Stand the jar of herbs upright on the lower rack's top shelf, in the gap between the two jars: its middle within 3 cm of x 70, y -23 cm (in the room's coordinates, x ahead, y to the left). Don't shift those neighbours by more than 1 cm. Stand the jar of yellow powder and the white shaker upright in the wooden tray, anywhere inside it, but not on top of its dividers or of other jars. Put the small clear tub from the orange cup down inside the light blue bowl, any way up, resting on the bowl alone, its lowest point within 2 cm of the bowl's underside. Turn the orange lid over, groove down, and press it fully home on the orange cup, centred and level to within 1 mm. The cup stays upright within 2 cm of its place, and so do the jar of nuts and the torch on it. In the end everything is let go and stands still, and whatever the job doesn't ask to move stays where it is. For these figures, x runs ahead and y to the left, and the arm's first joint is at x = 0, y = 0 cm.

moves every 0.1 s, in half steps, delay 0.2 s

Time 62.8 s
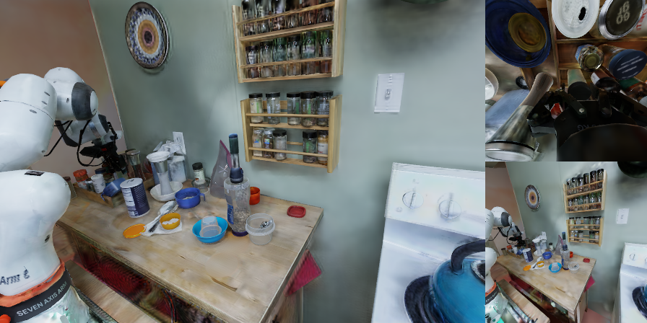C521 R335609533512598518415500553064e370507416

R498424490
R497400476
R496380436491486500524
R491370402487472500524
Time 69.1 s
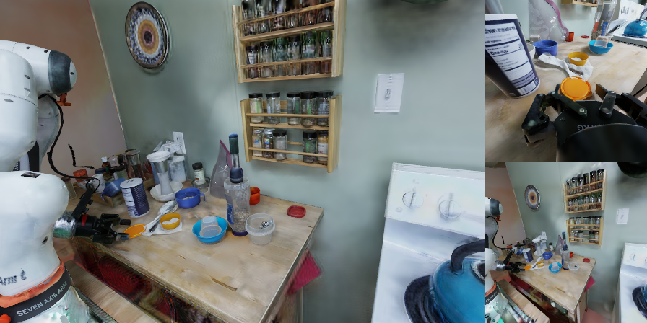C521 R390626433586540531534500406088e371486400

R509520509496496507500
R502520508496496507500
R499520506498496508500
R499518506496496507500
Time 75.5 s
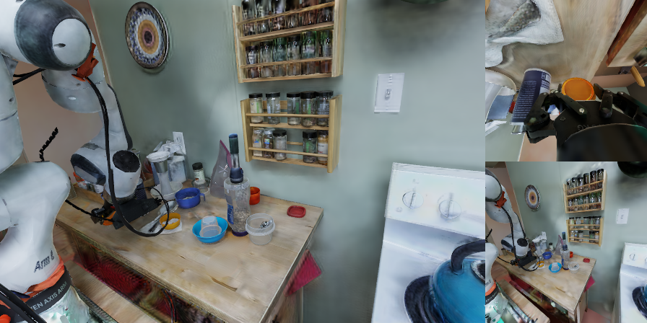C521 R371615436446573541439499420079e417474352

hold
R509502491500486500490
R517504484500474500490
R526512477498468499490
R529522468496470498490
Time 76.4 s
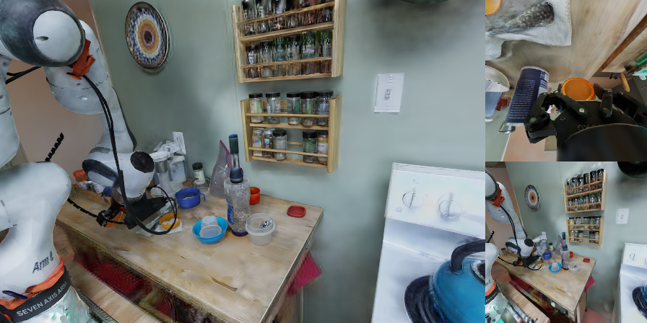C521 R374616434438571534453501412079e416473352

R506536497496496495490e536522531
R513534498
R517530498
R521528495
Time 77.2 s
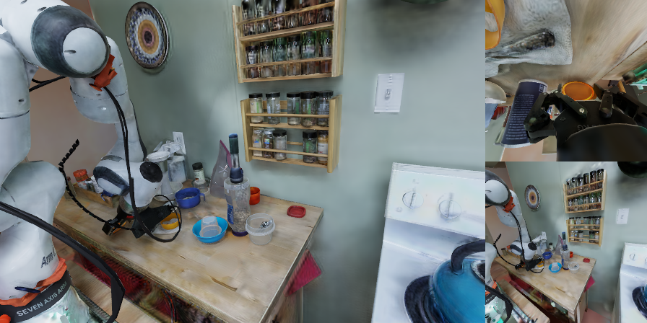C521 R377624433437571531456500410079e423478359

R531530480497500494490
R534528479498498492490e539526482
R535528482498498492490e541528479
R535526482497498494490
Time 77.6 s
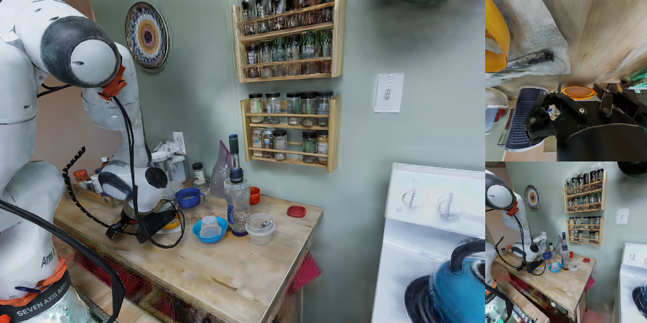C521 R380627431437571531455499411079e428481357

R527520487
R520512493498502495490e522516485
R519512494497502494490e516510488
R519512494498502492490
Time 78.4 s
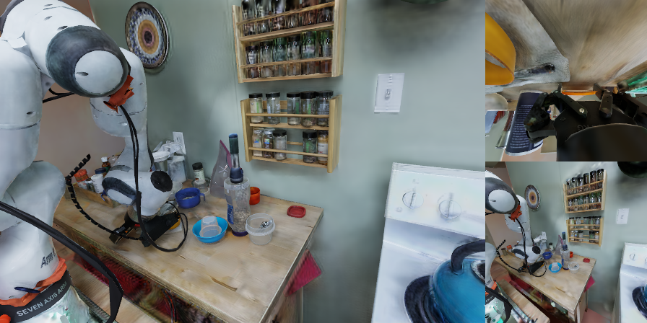C521 R382629429436570530457500410079e432484355

R511506497498502492514
R500502500498502492510
R500502500498502492510
R498500499497502494505
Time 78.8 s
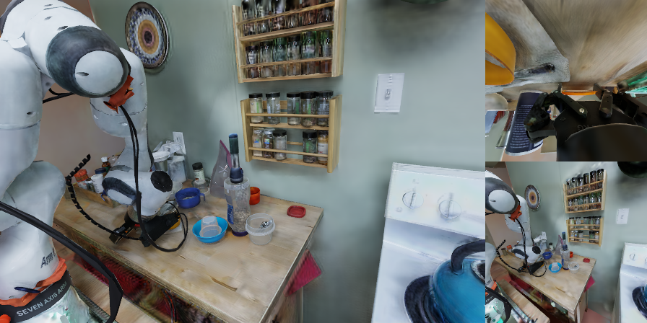C521 R382630429436571530457500410081e432484355

R499480502497502494500e491490475
R503464504496504491500e465470468
R505466503488504476500
R510476494478506461500
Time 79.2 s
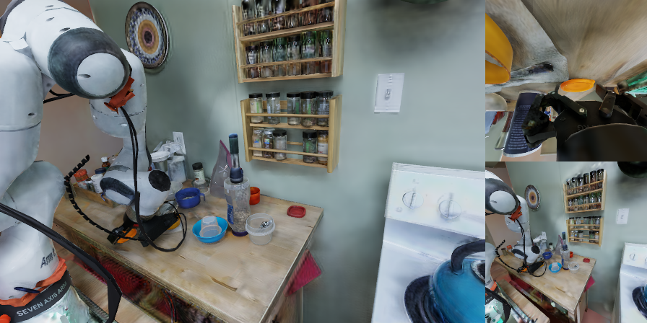C521 R381629429437571530457500410088e432484355

R510494485469506447500
R511506479464506440500
R516516475464506440500
R524520472467508444500
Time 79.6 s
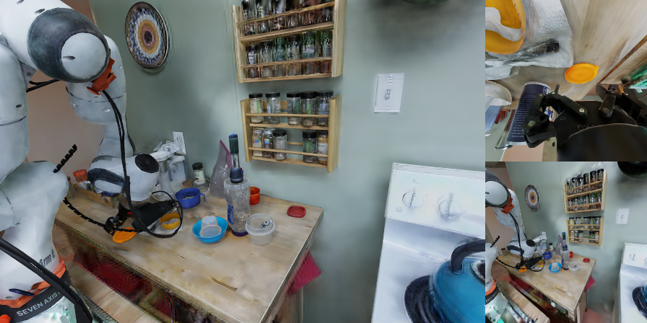C521 R380623432447580528454500411088e422477354

R530522473469510447500
R532522474474510452500
R531522476475508457500
R528520477478508461500
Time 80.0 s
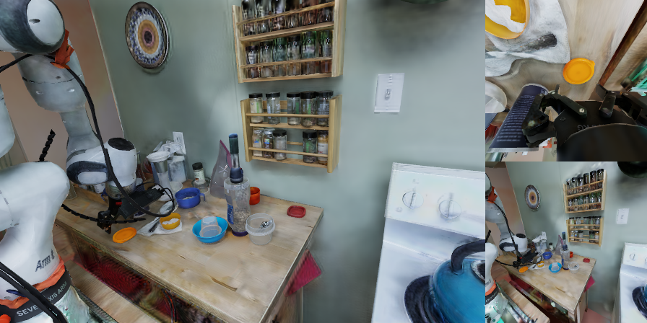C521 R379623432467593517452499412088e399469361

R523518478480510465500
R518516480483510468500
R511516479483510468500
R508516477480510469500
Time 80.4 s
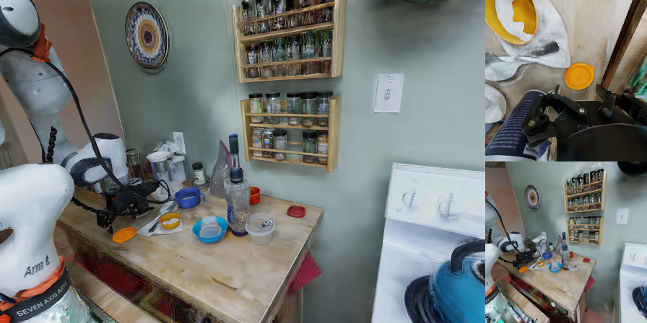C521 R381624432484598508451500413088e388467362

R504518475483510477500
R503518477487508486500
R504518480490506490500
R504518480490504493500
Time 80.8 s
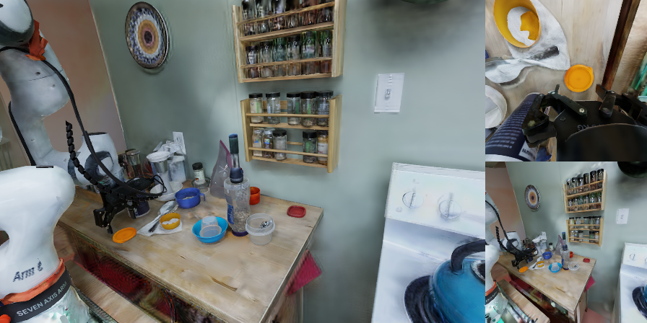C521 R382624431497600504449502414088e386467362

R503516481492504494500
R501516480491502495500
R501512485493502496500
R501508489495502497500
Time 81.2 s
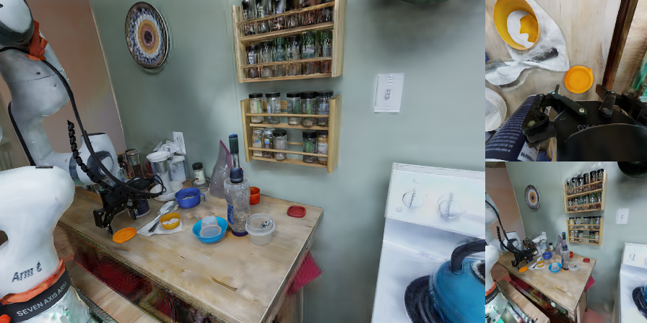C521 R382624431498600503448501415088e385467363

R500504496
hold
hold
hold
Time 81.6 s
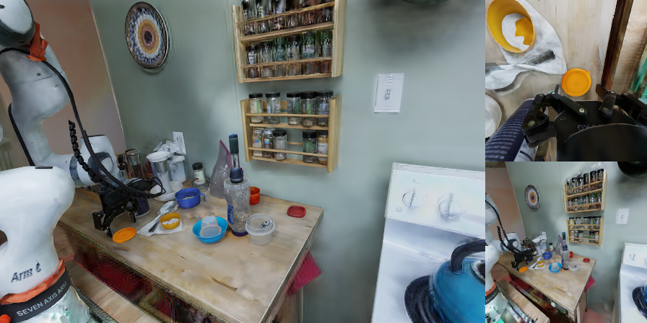C521 R383626429500600500447500415088e384467364

hold
R502506501
R504514500
R504518500
R505522503
R502522505
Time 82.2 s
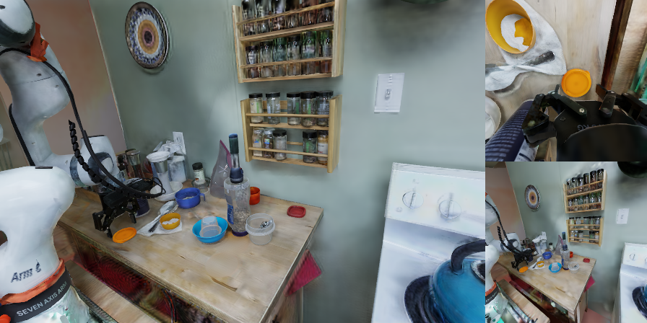C521 R383627428500600499446499416088e384468365

R498522508
R498522508504496500500
R498522508504496500500
R498522508505496498500
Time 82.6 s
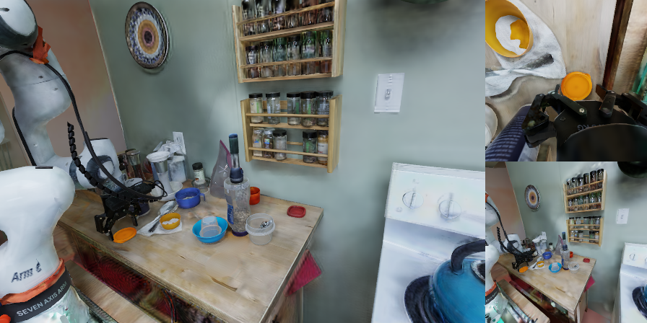C521 R384629428500600498446498416088e382468368

R498520508505496498500
R500516509505498498500
R500510509505498498500
R502506508507498499500
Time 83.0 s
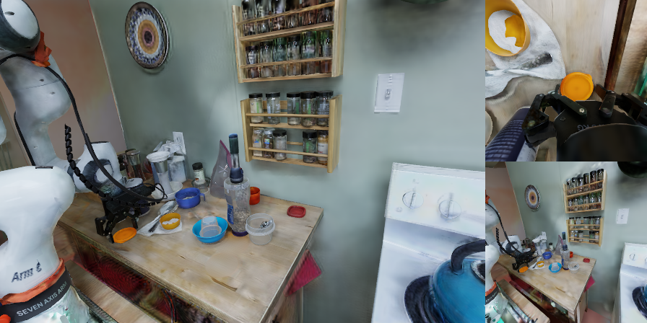C521 R383632428500600497446498416088e380469371

R502504508506498501500
R502504505506498501482
R503504506505496498482
R506506501504496497484
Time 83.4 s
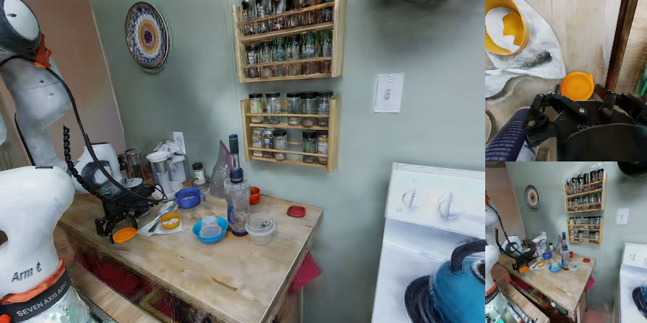C521 R383632428499600498446498416087e379470373

R500500500500500500500
hold
hold
R500500500500500500514
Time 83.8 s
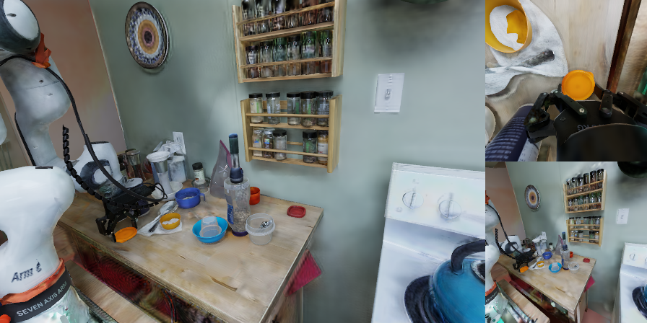C521 R383631430499600500446499416079e379470372

R500478500500500500460
R500456500500500500460
R506430501500500500460
R509408500501500503460
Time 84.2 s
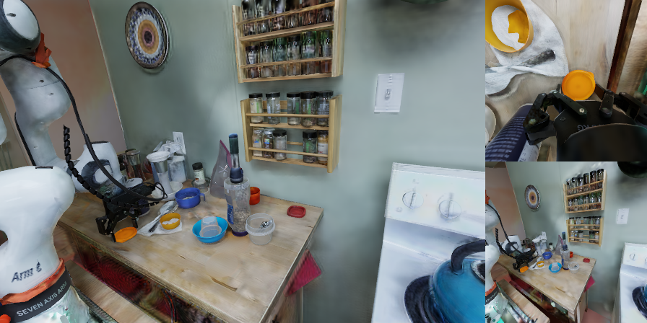C521 R383631430500600500446500416081e380469371

R538412509503500504460
R566422517503502504460
R593452525
R608478531
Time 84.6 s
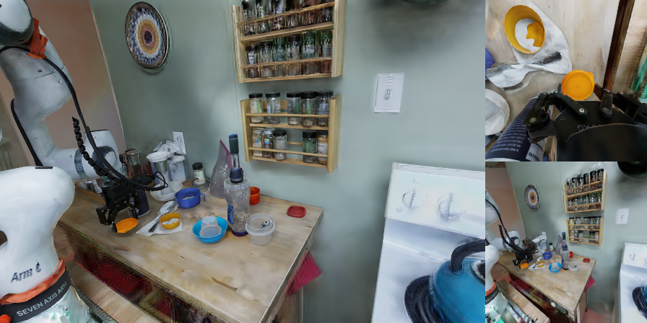C521 R386621432501600499447500415079e387467361

R616496533
R617508536
R605512533
R592514531
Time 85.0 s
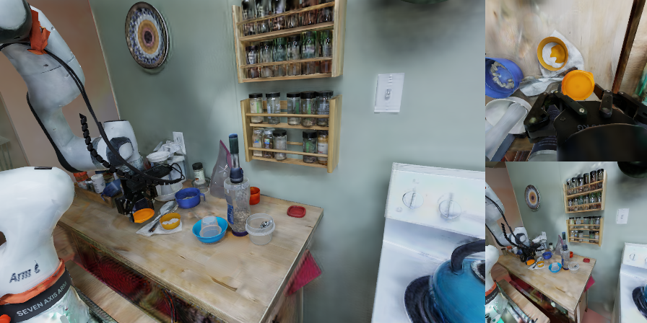C521 R399617437500600501446501416079e391467357

R557512521
R529510513
R509506505
hold
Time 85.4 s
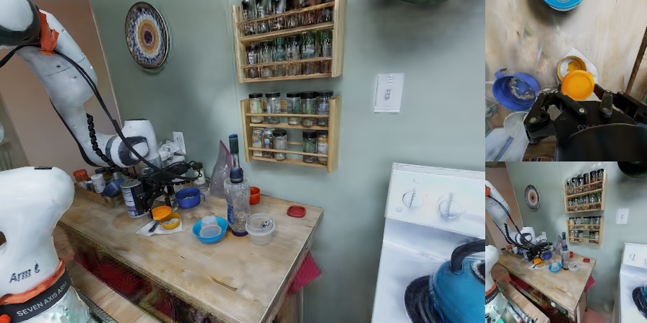C521 R415618441500600501445501416079e389468365

hold
hold
hold
hold
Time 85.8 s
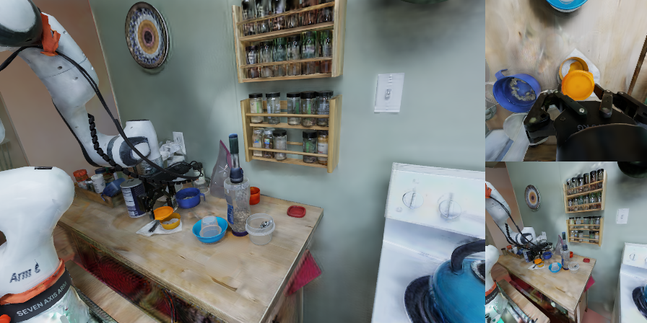C521 R415619442501600500446500416079e388469367

hold
hold
hold
R514504496
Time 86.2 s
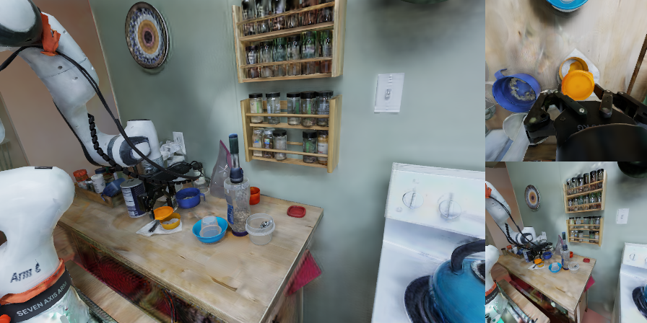C521 R415619442500600500447500415079e388469367

R524508493
R535512489
R542514489
R539518491
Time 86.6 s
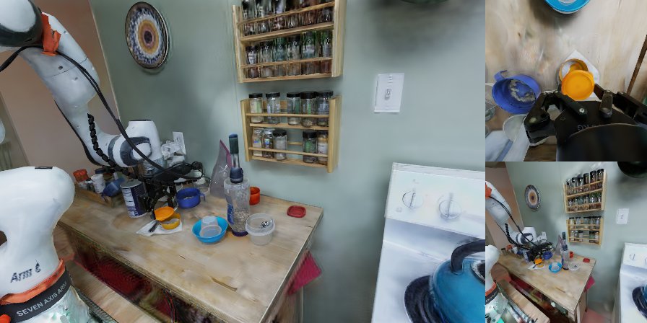C521 R417619441499600500447499415079e388469368

R532524495
R523520499
R520514501
R516508504503500495490
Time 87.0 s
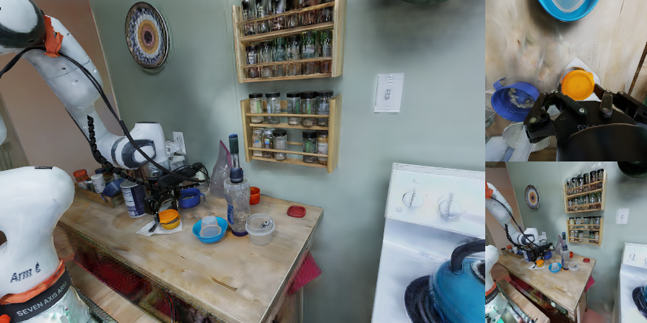C521 R420621439498600499447498416079e387469371

R511504506505500496490
R509504505505500496490
R509502505505500496490
R505504503
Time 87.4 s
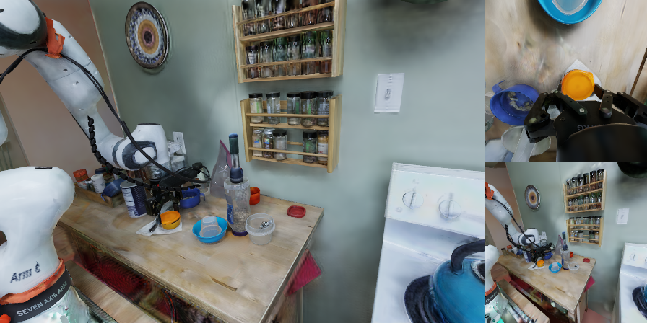C521 R422622439499600498447498415079e386470373

R503504499
R499502497
R497502496
R497500496
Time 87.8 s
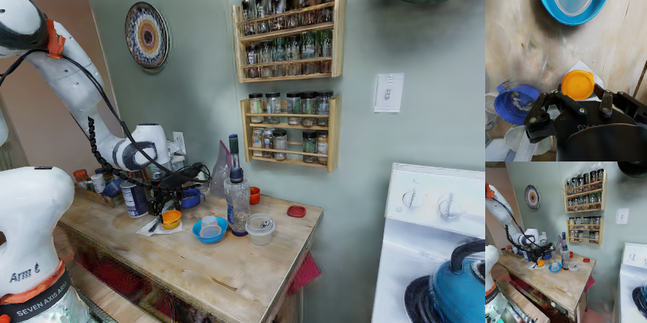C521 R423623440500600500447500415079e386470373

hold
hold
hold
hold
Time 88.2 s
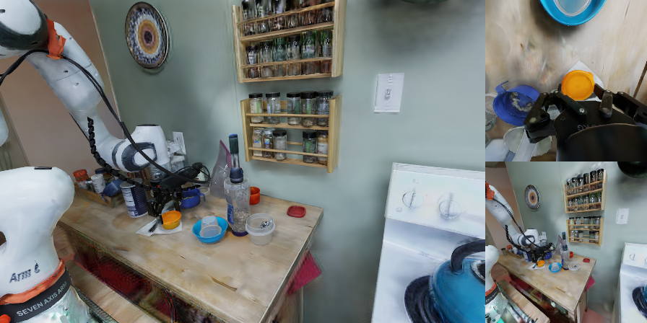C521 R423623439500600500447500415079e386470373

R497502501
R497506501
R497510501
R500514500
R503522499
R504528497
R504534497
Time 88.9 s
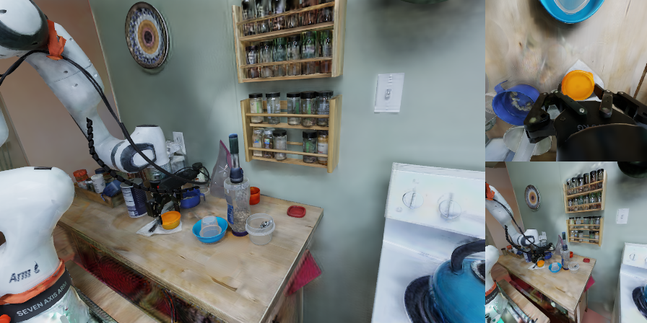C521 R422623440500600501446500416079e386470374

R504538497
R504534497
R504534497496498495490
R504532497494498494490
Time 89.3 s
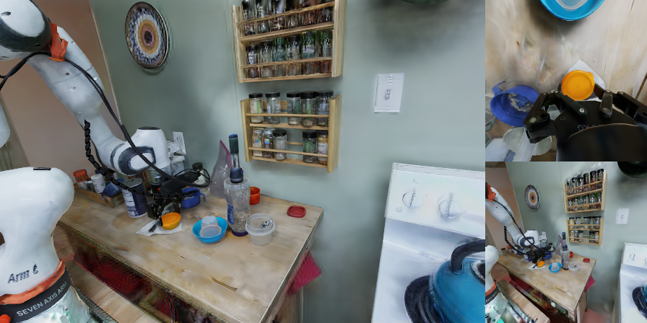C521 R422625440498600502446501416079e385471376

R505532496494498494490
R505532496492498494490
R505532496492498494490
R505532496492498494490
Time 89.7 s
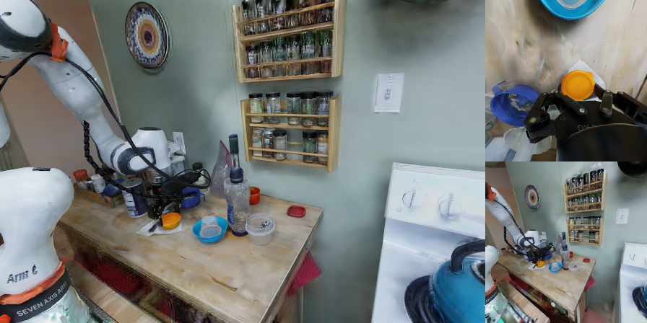C521 R422625440497600503446501416079e386471376

R505532496492498494490
R505532496489498494490
R505532496487498495490
R505532496482498495490
R505532496480498496490
R505532496480498494490
R506532494483500493490
R504532493483500493490
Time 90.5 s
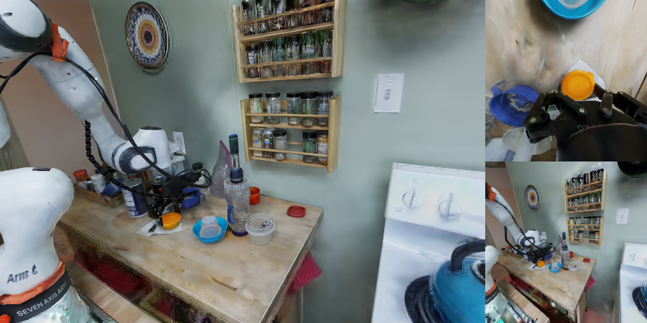C521 R422625440496600502447499415079e386471376

R505532491485500494490
R503530490485500494490
R504530488485500494490
R504530488485500494490
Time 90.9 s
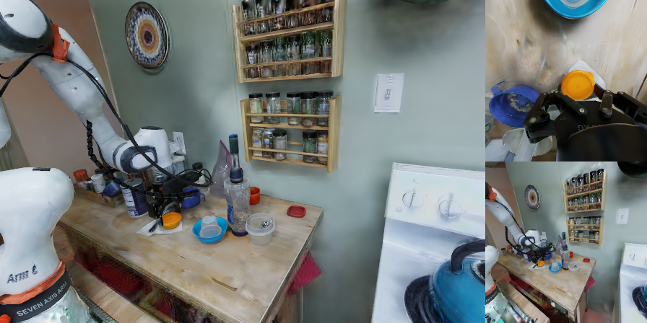C521 R422625441497600501447499415079e385472377

R504530488485500494490
R501516494491500495490
R500500500497500496490
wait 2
R499504497497500496514
R499504497497502496510
R499502497497502496510
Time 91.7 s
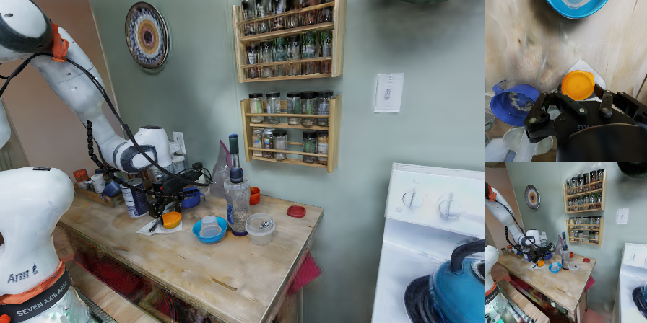C521 R422625441497600501447499415079e385472377

R499502497497500496505
R501484498
R503468499
R501442498
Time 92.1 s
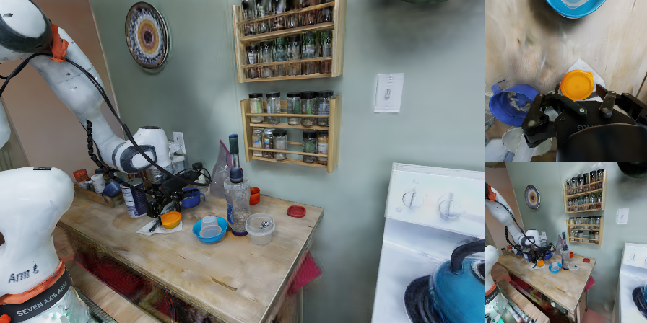C521 R422625441498600500447499415088e385471376

R494422499
R487400495501504507500
R483386493502504508500
R483390493502504508500
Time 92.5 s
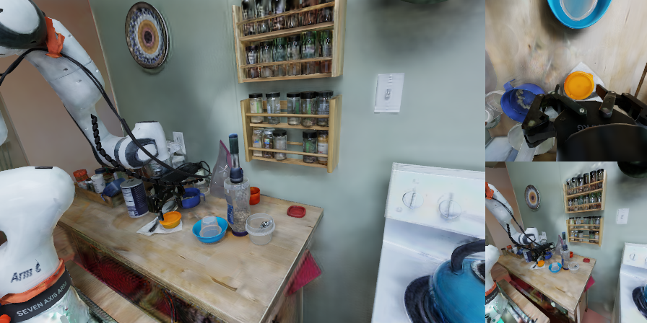C521 R424619441504600499448501415088e388470370

R489398492502502508500
R496426491501502507500
R498452492
R500470491
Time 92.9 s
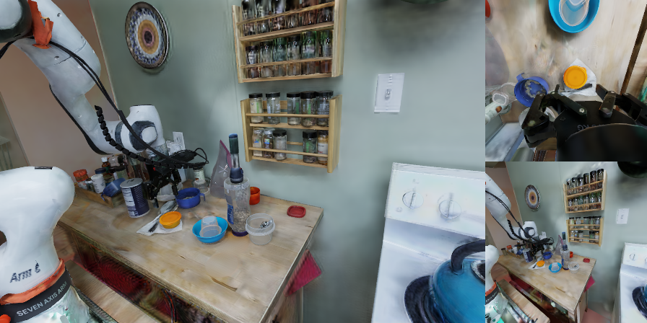C521 R422606442502600501447501415088e395467354

R502482492
R503486490e491498491
R505486491
R506488494
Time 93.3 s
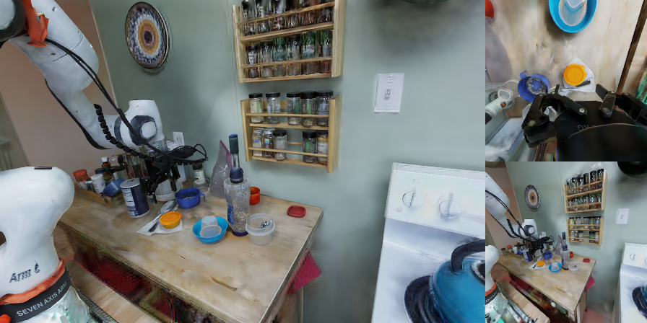C521 R421603442500600502447502415088e397467349

R503490499
R500492500
R497496501
hold
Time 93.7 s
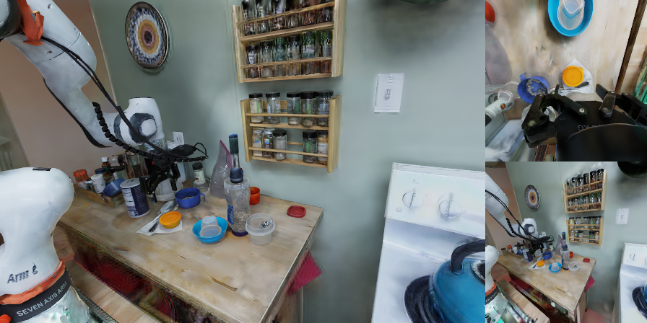C521 R422602440501600500447500415088e396467348

hold
hold
hold
hold
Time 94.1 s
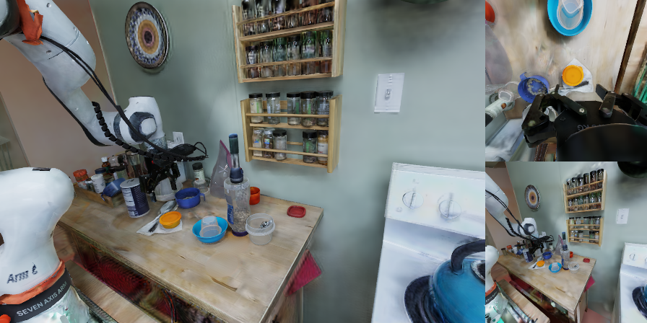C521 R422601441500600500446500416088e396467348

hold
hold
hold
hold
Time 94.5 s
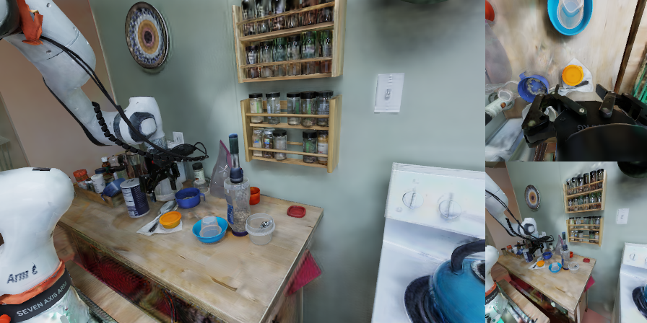C521 R422601441500600500447500415088e396467348

hold
hold
hold
hold
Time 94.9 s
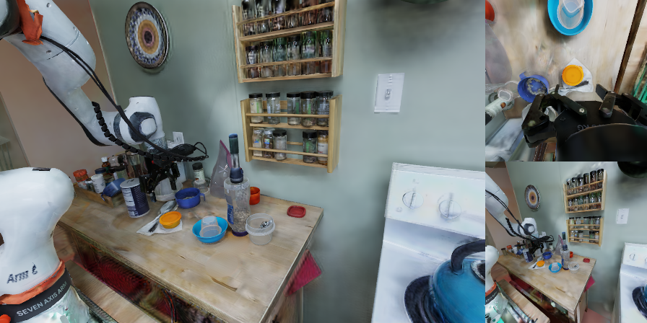C521 R422601441500600500447500415088e396467348

hold
hold
hold
hold
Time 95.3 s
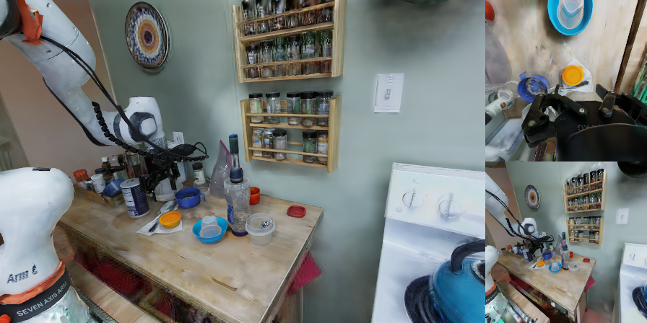C521 R422601441500600500447500415088e396467348

done
